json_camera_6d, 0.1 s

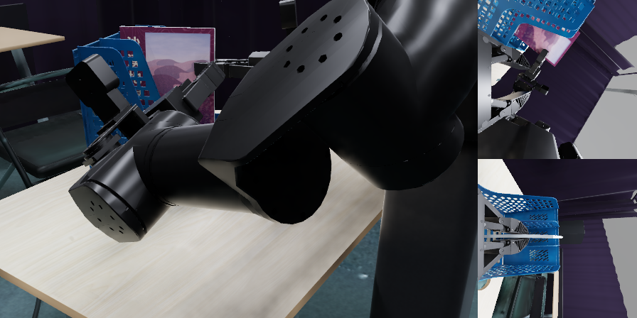R -72 -174 1011, -99 -2 15, 14 -35 93, 6. L -54 -118 781, 35 -57 74, 69 -38 -61, 50. Camera 454, 0 -92 -39
{"right": {"position": [-0.072, -0.174, 1.011], "rotation": [-0.034, -0.938, -0.344, 0.143, -0.346, 0.927], "gripper": 0.006}, "left": {"position": [-0.054, -0.118, 0.781], "rotation": [-0.632, -0.729, -0.263, 0.692, -0.379, -0.614], "gripper": 0.050}}

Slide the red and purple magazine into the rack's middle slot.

{"right": {"position": [-0.071, -0.166, 1.017], "rotation": [-0.037, -0.936, -0.351, 0.143, -0.352, 0.925], "gripper": 0.000}, "left": {"position": [-0.054, -0.118, 0.781], "rotation": [-0.632, -0.729, -0.263, 0.693, -0.379, -0.614], "gripper": 0.050}}
